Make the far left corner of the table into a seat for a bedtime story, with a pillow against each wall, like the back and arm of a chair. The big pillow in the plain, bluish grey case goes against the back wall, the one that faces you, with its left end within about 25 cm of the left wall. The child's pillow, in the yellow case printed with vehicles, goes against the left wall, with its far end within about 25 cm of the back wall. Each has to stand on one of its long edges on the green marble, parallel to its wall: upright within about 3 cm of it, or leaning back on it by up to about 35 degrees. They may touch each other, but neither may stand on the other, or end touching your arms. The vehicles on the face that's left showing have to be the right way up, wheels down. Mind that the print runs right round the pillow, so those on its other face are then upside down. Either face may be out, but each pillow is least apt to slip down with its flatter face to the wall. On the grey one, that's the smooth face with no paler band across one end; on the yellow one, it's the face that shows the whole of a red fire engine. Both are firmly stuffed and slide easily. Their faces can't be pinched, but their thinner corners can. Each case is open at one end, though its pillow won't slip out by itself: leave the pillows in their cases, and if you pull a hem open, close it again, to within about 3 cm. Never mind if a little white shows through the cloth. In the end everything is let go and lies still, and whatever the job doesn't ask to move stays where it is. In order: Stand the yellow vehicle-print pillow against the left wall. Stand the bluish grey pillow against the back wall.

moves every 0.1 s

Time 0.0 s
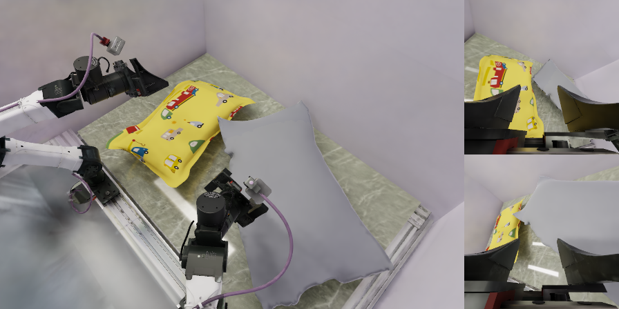C556 R507677342547528584572543445085 L449657416573514567562447442086

R510501489495497499486 L507509496498498504489
R519503477491495498486 L514518492495496509489
R524504471488494498489 L517523491494494511492
R521501468486490497484 L517524493493491513488
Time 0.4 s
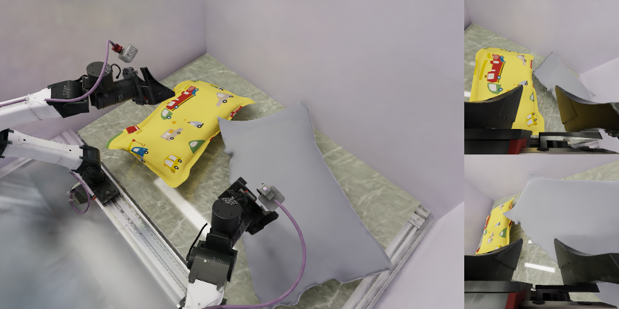C556 R516679336550534580570538440070 L454664412572525565567452444074

R516498470485485497484 L514518497493488511489
R512498473485483497489 L511511497494487508492
R513501471484482497484 L512512496494487508488
R510503472483480497485 L511515496494487509489
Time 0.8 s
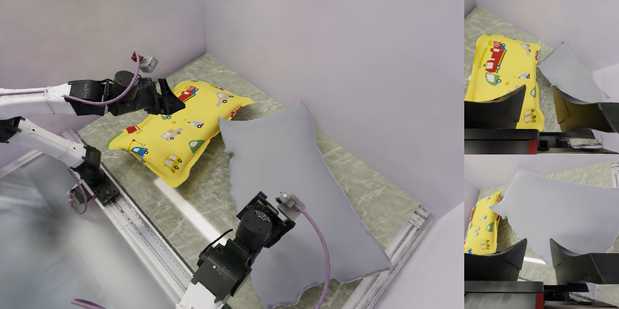C556 R525679325547544576574528438047 L460673409563539568578460452058

R509502475485480498489 L511513497494487509492
R511501474485481497484 L512516496493487510488
R511500474485480497485 L512517494493487510489
R511499475487481497489 L511516494494488510492
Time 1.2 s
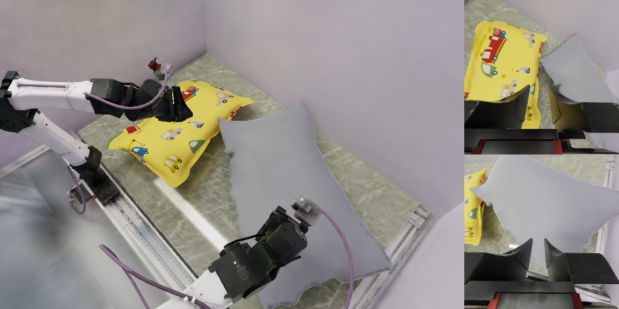C556 R533681316540557572579518441027 L467680407551551569586467461044

R514499473487481497485 L511518493494488510488
R514501472487481497486 L510519494494488511489
R514500472487482497490 L510517494495488510492
R515502472488483498493 L510518493495488511488
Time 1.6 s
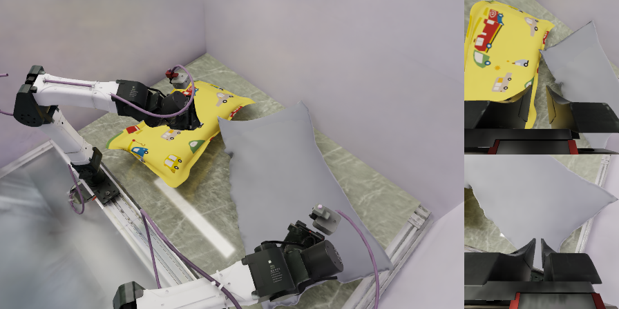C556 R542684306534567566584510447012 L472688403539562568592476469032

R515504472488484499494 L510519493495488512489
R515503472489485499500 L509517494495489512492
R517505472489486500496 L509519493495489513488
R517507473490487501500 L507520492495490513489
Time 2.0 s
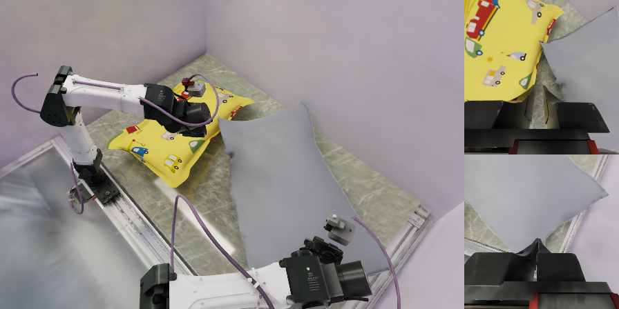C556 R550687297528575560589504454000 L478695401525570567597486479016

R516508474491489502500 L507518490495491513492
R509505481493491501500 L502513492496493510500
R507504484494493501500 L499510493496494509489
R506502485494494501500 L498507494496494508489
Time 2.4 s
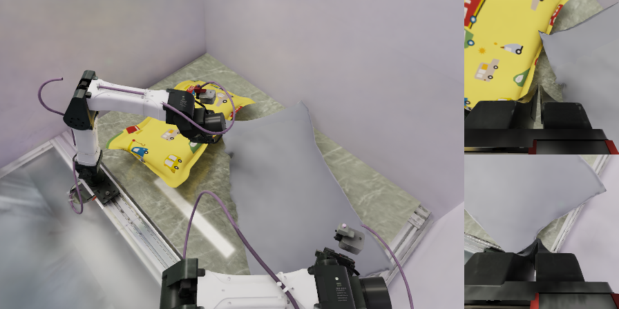C556 R555690291523580556592502460000 L482701399514575565599494485003

R507502485494496502500 L500506494497495507495
R507503486495497502500 L500507494497495507500
R504502488496497502500 L497507495498496507500
R503500490497497502500 L497504496498496506500
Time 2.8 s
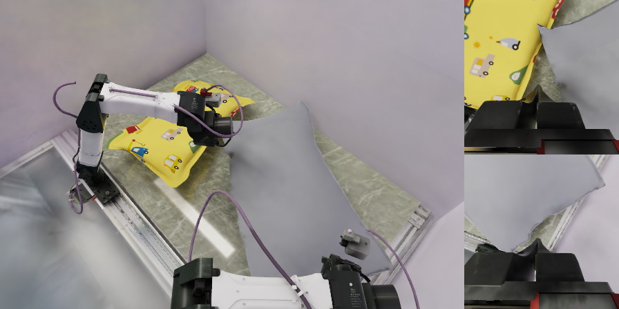C556 R558692287521582553592501462000 L484704397509577563599499488000

R503499491497497502500 L497502496499497505500
R502499492497498502500 L497502496499497505500
R501500492497498502500 L498502496499497505500
R500499492497498502500 L498502497499497505500
